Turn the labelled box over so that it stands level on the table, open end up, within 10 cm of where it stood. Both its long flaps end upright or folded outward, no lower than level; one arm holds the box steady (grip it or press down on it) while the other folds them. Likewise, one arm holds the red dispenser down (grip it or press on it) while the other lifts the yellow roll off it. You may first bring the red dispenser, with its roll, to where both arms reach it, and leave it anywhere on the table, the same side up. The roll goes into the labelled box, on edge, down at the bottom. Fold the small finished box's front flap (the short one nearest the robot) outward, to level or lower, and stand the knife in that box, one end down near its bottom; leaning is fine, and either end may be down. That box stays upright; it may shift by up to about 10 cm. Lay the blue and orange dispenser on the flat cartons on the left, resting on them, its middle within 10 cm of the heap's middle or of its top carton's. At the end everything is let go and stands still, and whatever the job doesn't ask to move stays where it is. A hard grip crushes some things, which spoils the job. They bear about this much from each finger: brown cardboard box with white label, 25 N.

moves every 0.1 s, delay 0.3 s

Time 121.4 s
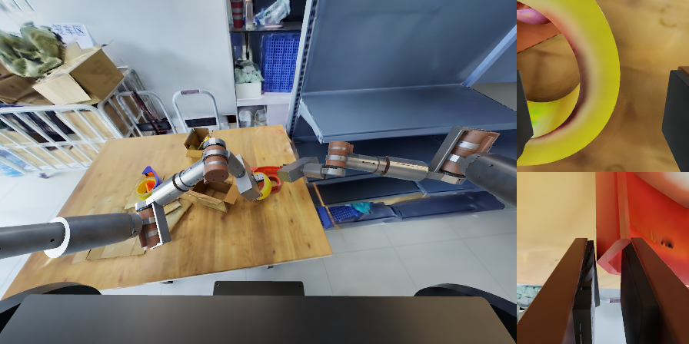C551 R527648373461567563415499448009e633592321 L502648340537592514532502405049e413622308 E500552

hold
hold
hold
L500500500499500500460
L500500500499500500460
L500500500500500500471
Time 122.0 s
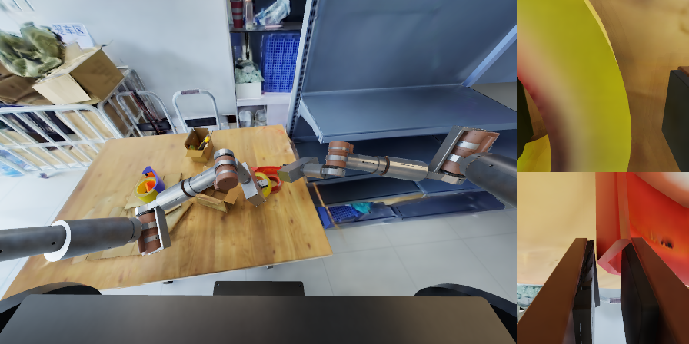C551 R527648373461567563415499448009e633592321 L504654340537592514532502405049e413624306 E500552

L499500500500500500475
L500500500500500500475
L500500500500500500475
hold
hold
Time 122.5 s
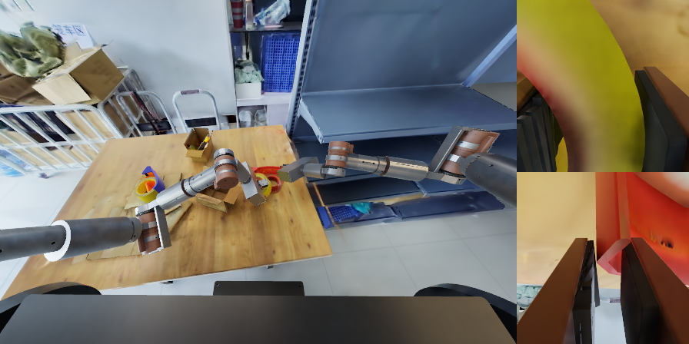C551 R527648373461567563415499448009e633592321 L504654341537592514531502405025e413624307 E500552

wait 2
L500496499
L500491497
L500488497
L500487497
L500487497
L500489497e499493508
L500488497e499492509
L499487498
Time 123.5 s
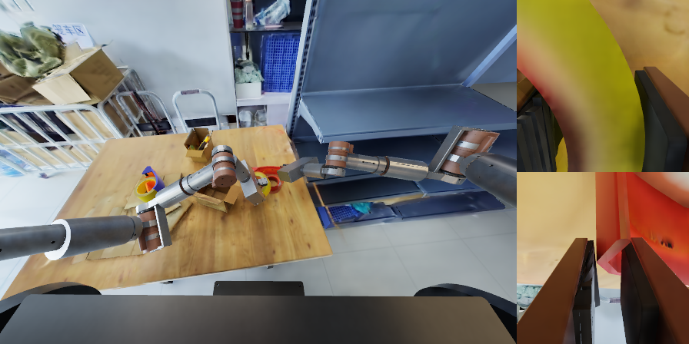C551 R527648373461567563415499448009e633592321 L503649339536592513531501405025e414623308 E500552

L499486498
L499486497
L500489498
L500489498
L500487498
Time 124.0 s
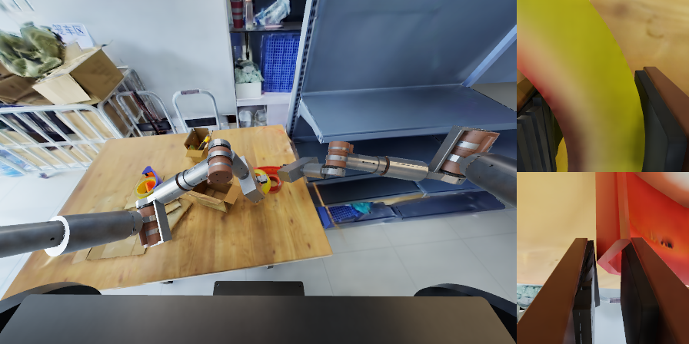C551 R527648373461567563415499448009e633592321 L502642337536592513531502405025e415620311 E500552

L500486499e500489510
L500486499e499488511
L499490499
L500490499
L500487499
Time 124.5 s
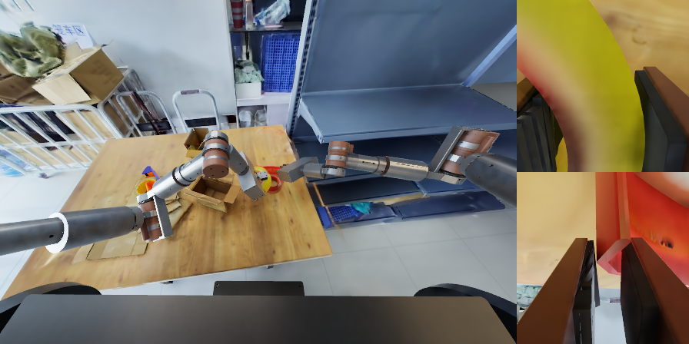C551 R527648373461567563415499448009e633592321 L502635336537592513532501405025e416616313 E500552

L500486499
L500491499
L501497500e497494506
Le497495505
hold
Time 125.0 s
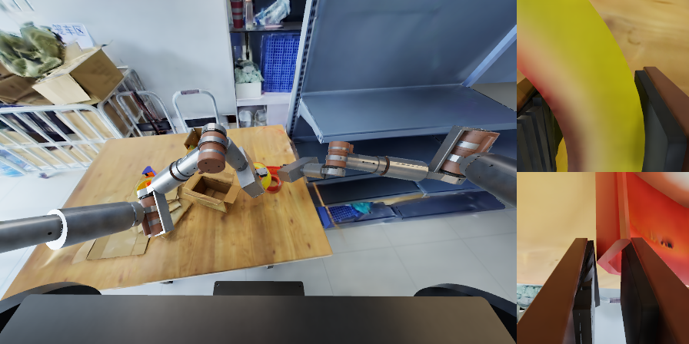C551 R527648373461567563415499448009e633592321 L502630335537592513531501405025e417613316 E500552

hold
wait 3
L498499501501502501490e498498502
L492494504503507501490e493495506
L485488507505513502490e486491511
L479483510508517503490e481486515
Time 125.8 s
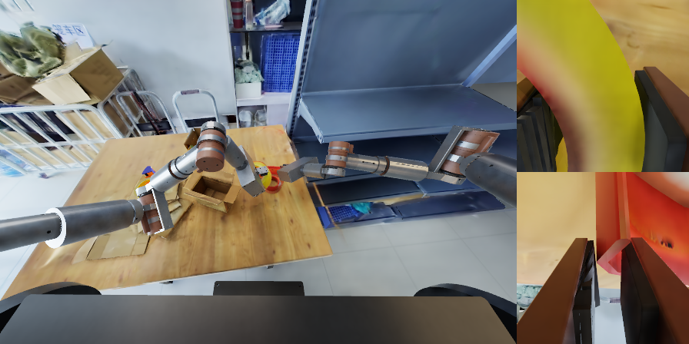C551 R527648373461567563415499448009e633592321 L502629335537592513530501405025e415611318 E500552

L474479512510521504490e476482518
L470476512511523505490e473479519
L469474512512523504490e472477518
L470474510512523504490e472477516
L471476507511522505490e475477514
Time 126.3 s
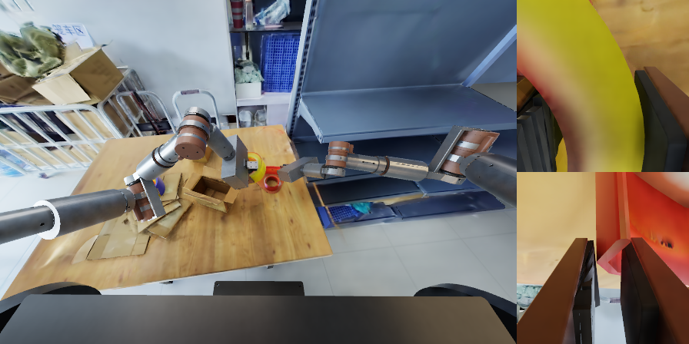C551 R527648373461567563415499448009e633592321 L490620340536592515493518402025e406604325 E500552

L475479505509518505490e478479511
L481484504507513504490e484484508
L489490503504508502490e490491504
L496496501502503500490e496497501
hold
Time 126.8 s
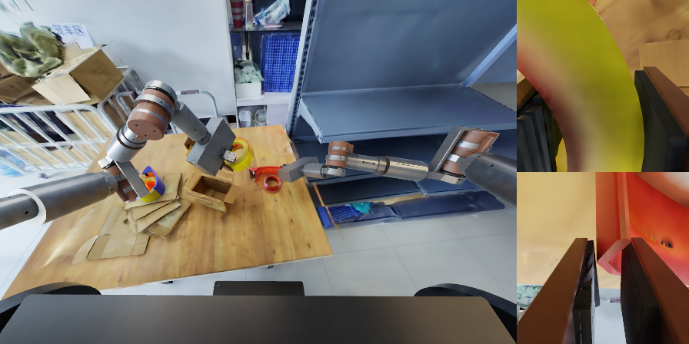C551 R527648373461567563415499448009e633592321 L476609343534592518456533417025e395594331 E500552

hold
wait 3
R500500500500500500540
R500500500500501500540
R500494500500501500540
R500488500500500501524
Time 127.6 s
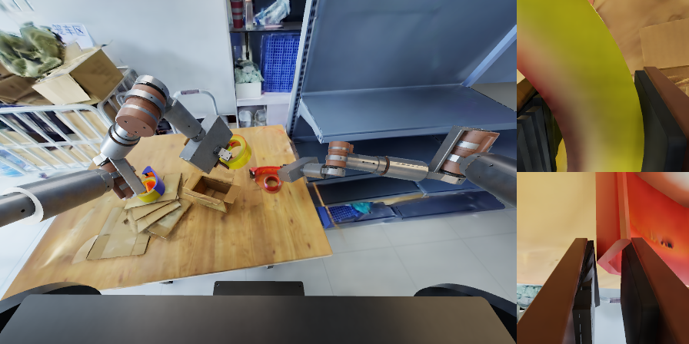C551 R527648373461567563415499448025e633591321 L475607343535592519454534418025e392592332 E500552

R500486500500500500511
R500486501
R499485501
R500490500
R500497500
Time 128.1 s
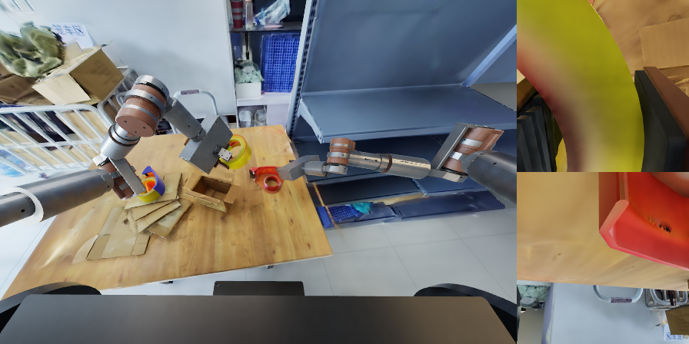C551 R528644373461568563415499448071e633590322 L475607343535592519454534418025e392592332 E500552

R500500500
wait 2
R499498500500501502500e502500499
R494492497498501507500e504499499
R487485492496502513500e506498499
R483479488495503518500e507497498
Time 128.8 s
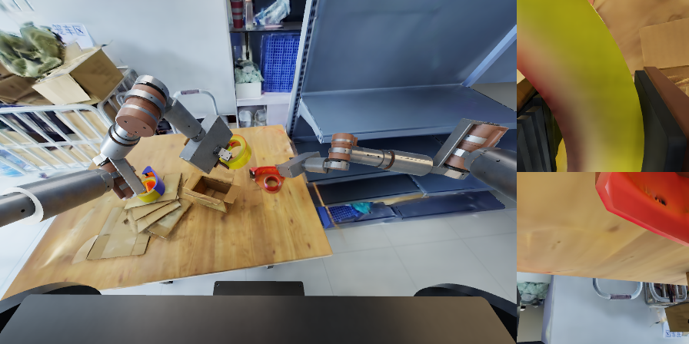C551 R527641373461567563414498448071e634588323 L475607343535592519454534418025e392592332 E500552

R479473484493503521500e509497498
R478467481491503524500e510496498
R478462477490502526500e512495497
R480460474488501526500e513495497
R481459471486500526500e512495497
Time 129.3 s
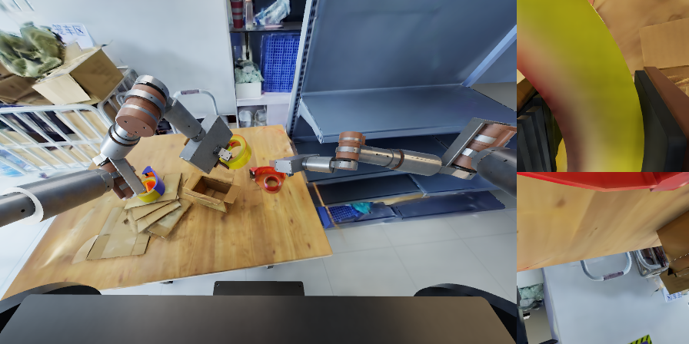C551 R515626364438554557422456456071e638586322 L475607343535592519454534418025e392592332 E500552

R484460470485499524500e512495496
R488462471486498521500e511496496
R491466473487497519500e510496497
R494472476489497515500e508496497
R497480482492498510500e505498498
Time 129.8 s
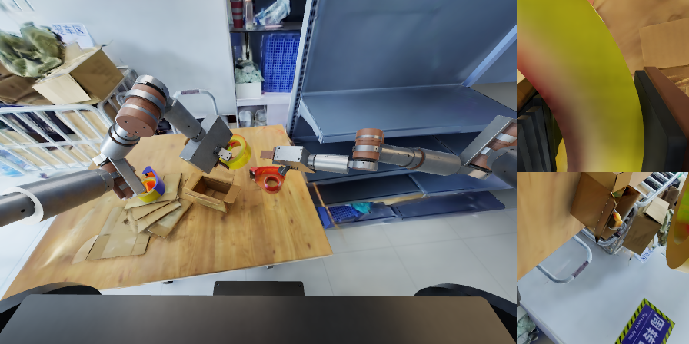C551 R506605350418535545450418472071e643584320 L475607343535592519454534418025e392592332 E500552

R498488490495499506500e503499499
R500496497e501499500
hold
hold
hold
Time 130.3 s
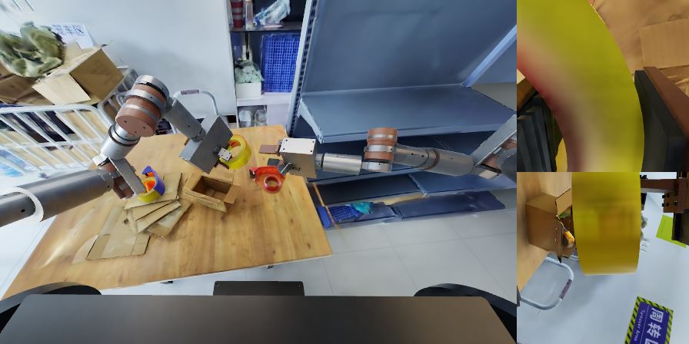C551 R504596342411525539466408482071e645583319 L475607343535592519454534418025e392592332 E500552

hold
R490503506e490503504
R467509517e468510512
R451513521e452514515
R459511514e460511511
R482504504e482504504
R496500499
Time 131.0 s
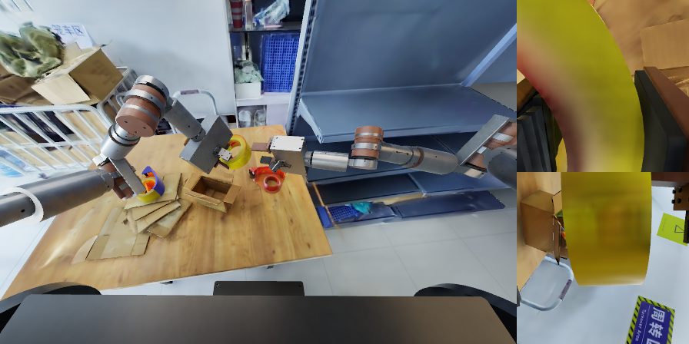C551 R493599348411525539466408482071e638585322 L475607343535592519454534418025e392592332 E500552

hold
hold
hold
R500500500501500499460
R500500500501500499460
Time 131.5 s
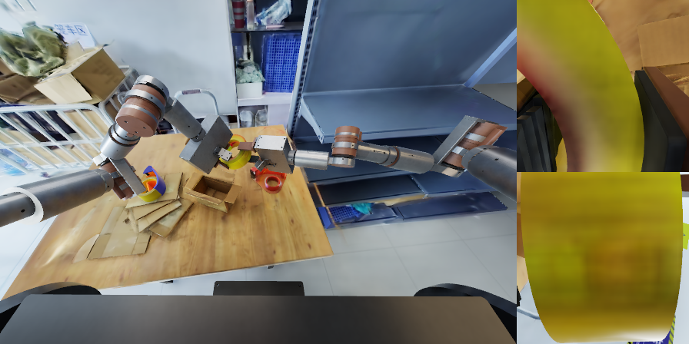C551 R488600350411525539467407483071e630587324 L475608343535592519454534418025e392592332 E500552

R500500500500500500460
R500500500500500500460
R500500500500500500460
R500500500500500500460
hold
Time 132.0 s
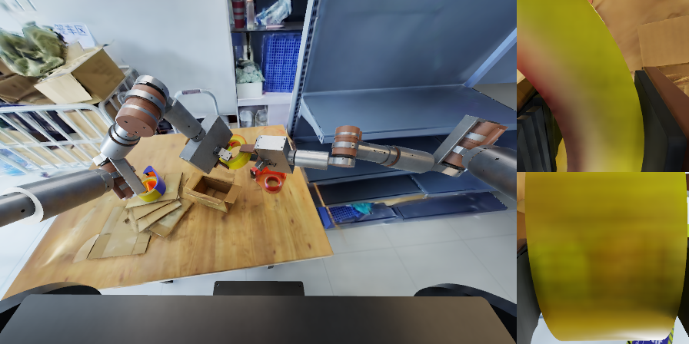C551 R488600350411525539466408482048e630587324 L475607343535592519454534418025e392592332 E500552

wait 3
L500500500500500500520
L500500500500500500520
L499499500500500500512
L499497500
L497493499
L496488497
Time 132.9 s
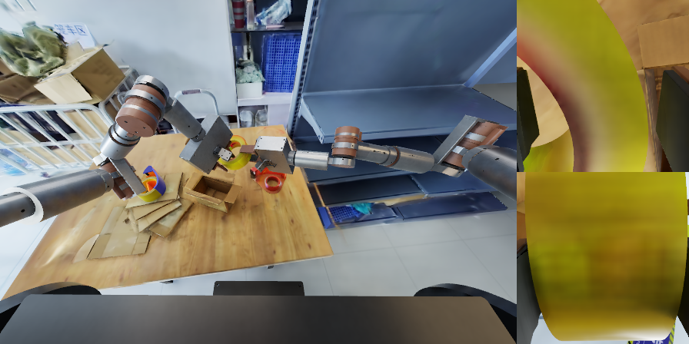C551 R488601349411526539466408482048e630587324 L475607343535592519454535418045e392591332 E500552

L496487497
L496488498
L495488498
L495487498
L496487498
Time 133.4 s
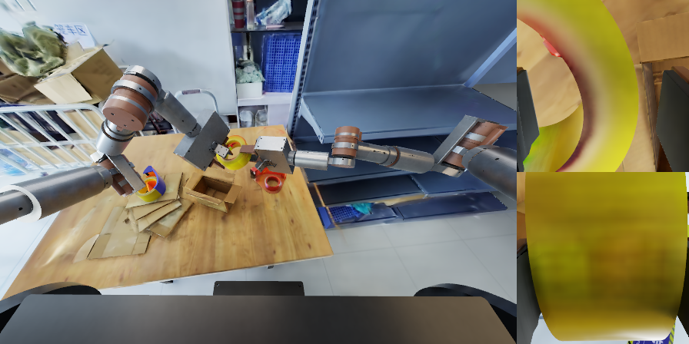C551 R488601349411526539466408482047e630587324 L473602342535592519453535419045e393588333 E500552

L496487497e506495502
L497492498e506499500
L500498499
hold
hold
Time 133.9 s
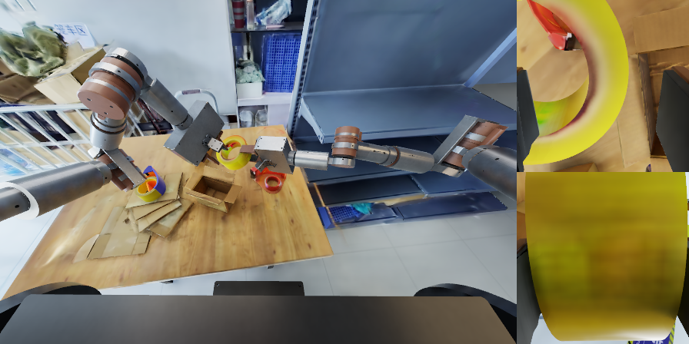C551 R488601349411526539466408482047e630587324 L470596341535592519454535419045e392585335 E500552

hold
L490499508499500501500e492498501
L463496526e469496500
L435490543499499501500e445493497
L420485546e435490493
L424481537501498499500e440489489
L449485521502499498500e460493491
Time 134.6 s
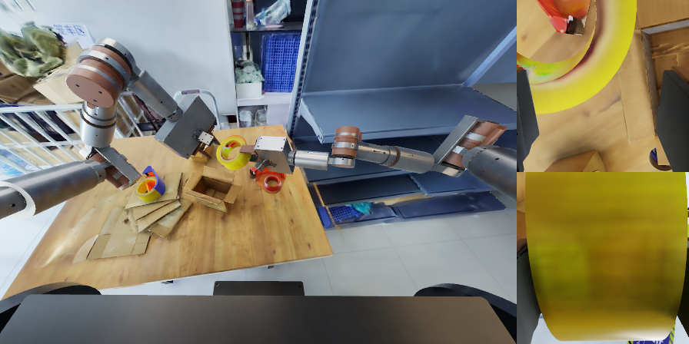C551 R489601350412526539466408482047e630587324 L456594351534592518452533419045e383584334 E500552

L480494508e485498496
L496499502
hold
hold
hold
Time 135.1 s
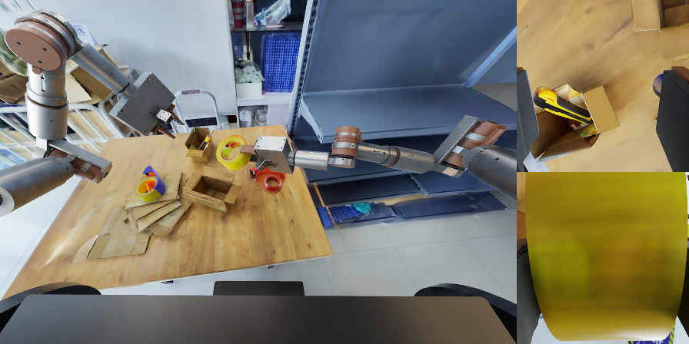C551 R488601349411526539466408482047e630587324 L433588362535592520454535418045e363581331 E500552

R499500502499501500490e498500501
R496500508495503500490e493499502
R492500514490506501490e486499504
R488499520486509502490e479498506
R484497522483511502490e472496507
R481497523479513503490e467494508
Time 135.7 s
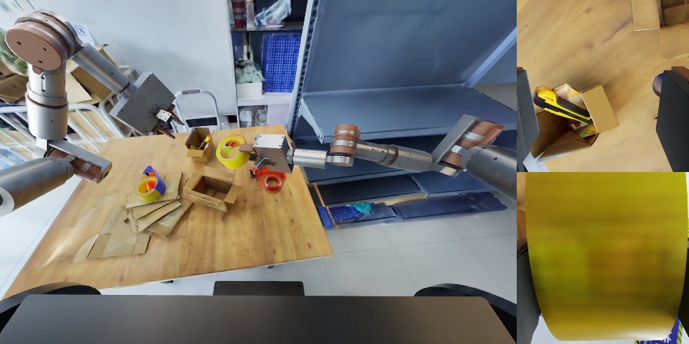C551 R486601354414529542466406495047e625586326 L433588362535592520454535418045e363581331 E500552

R479497521476515504490e462493507
R478498518474517504490e458491506
R477498512472518504490e455489504
R476497505471518503490e453488502
R476498497470518503490e453486500
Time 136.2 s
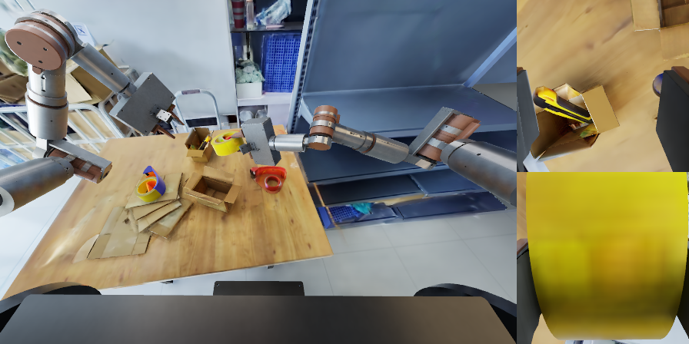C551 R477601366426546549478414547047e606582329 L433588362535592520454535418045e363581331 E500552

R477499489470519503490e454485497
R478499481470519501490e454484494
R480499474471517500490e456484492
R482498469474516499490e460485491
R485499466476515498490e463485489
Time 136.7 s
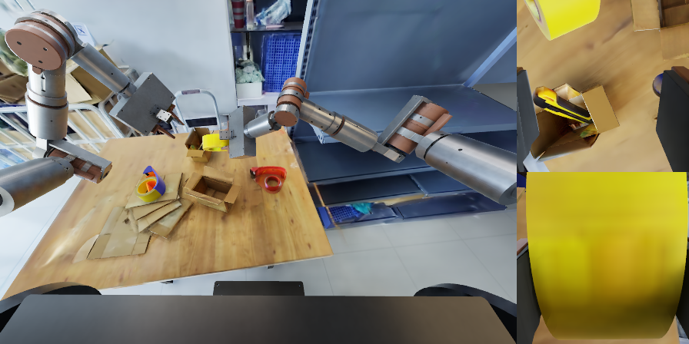C551 R467602363440568542505451587047e585576329 L433588362535592520454535418045e363581331 E500552

R487498465479513497490e468486489
R490498468483511496490e472488489
R493498472486509496490e478491490
R495499479490506497490e484493493
R497499487495503499490e492496496
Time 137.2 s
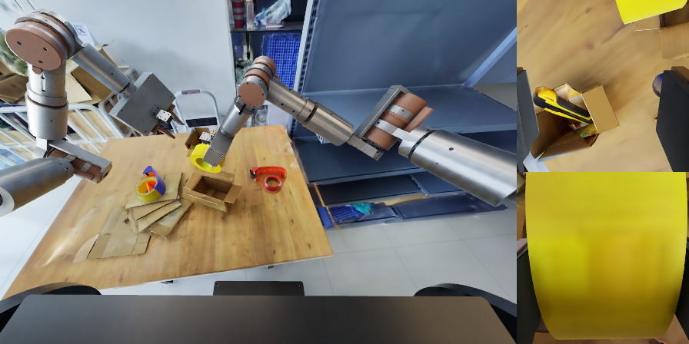C551 R460601346453585524531491595046e567569324 L433588362535592520454535418045e363581331 E500552

R499499495e497499499
hold
hold
hold
hold
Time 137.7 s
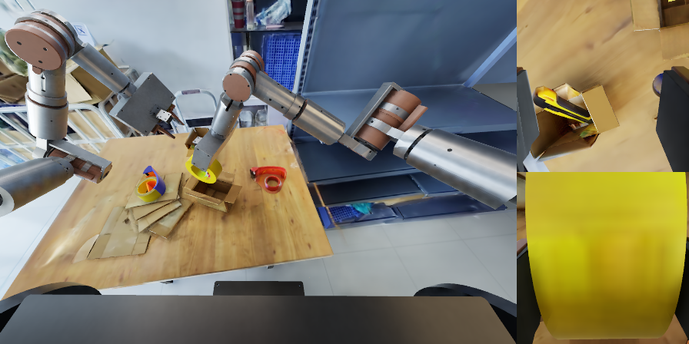C551 R458602340456588518537499593046e563573321 L433588362535592520454535418045e363581331 E500552

R499523503e502514499
R500575506500501500490e510544497
R504612500e517565492
R507593492e514553490
R505542492e506524494
R501508497
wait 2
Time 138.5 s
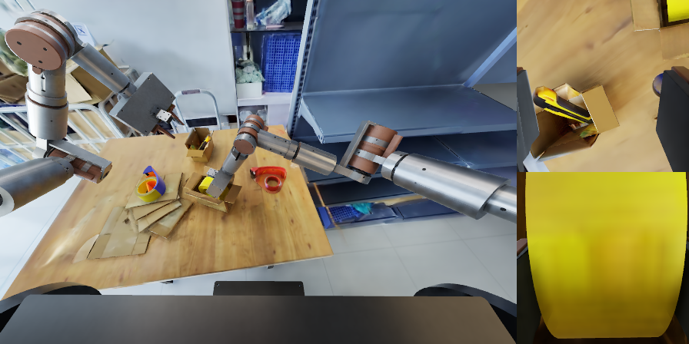C551 R460639340457588518538499593046e566588319 L433588362535592520454535418045e363581331 E500552

hold
R500500500500499500514
R500499500500499500508
R501498500
R501498499
hold
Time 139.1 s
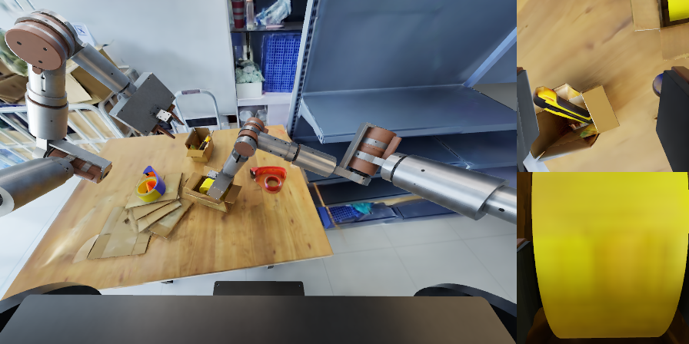C551 R459638340456588518537500593058e566588319 L433588362535592520454535418045e363581331 E500552

hold
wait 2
R508476498e505490506
R524434492e515472517
R527428491e516468518
R513464498e508483509
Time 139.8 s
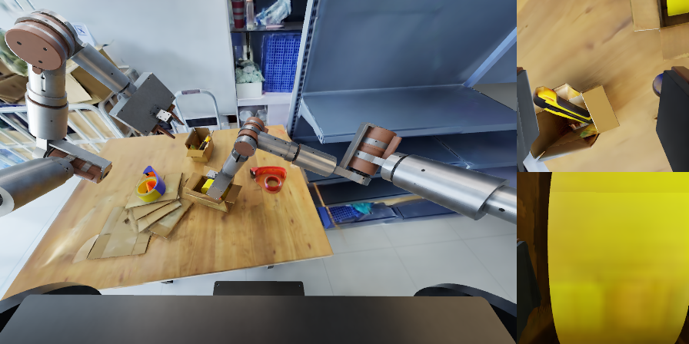C551 R462629338457589517537500593055e568585320 L433588362535592520454535418045e363581331 E500552

R503493501
hold
hold
hold
hold
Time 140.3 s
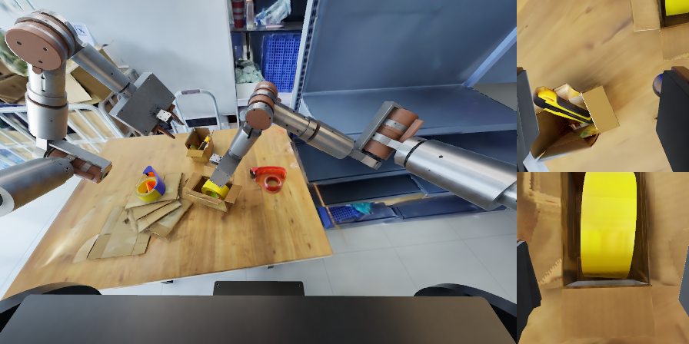C551 R467615336456588518537499593055e572578325 L433588362535592520454535418045e363581331 E500552

hold
hold
hold
hold
hold
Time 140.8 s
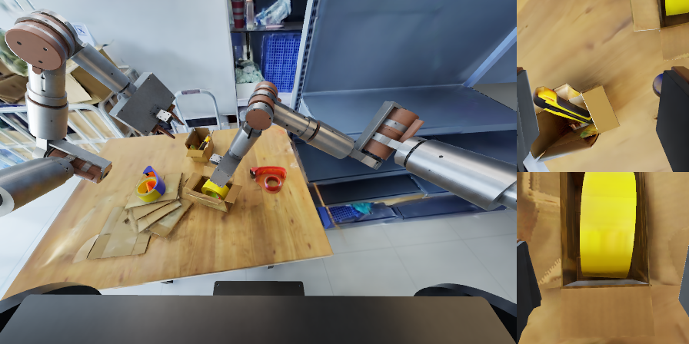C551 R468615336456588518537499593055e572578325 L433588362535592520454535418045e363581331 E500552

hold
hold
hold
hold
hold
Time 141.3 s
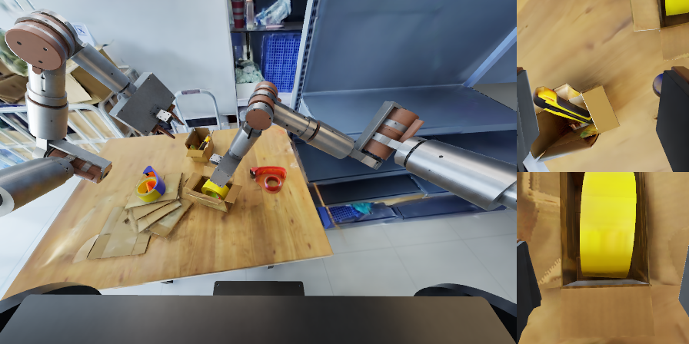C551 R468615336456588518537499593055e572578325 L433588362535592520454535418045e363581331 E500552

done
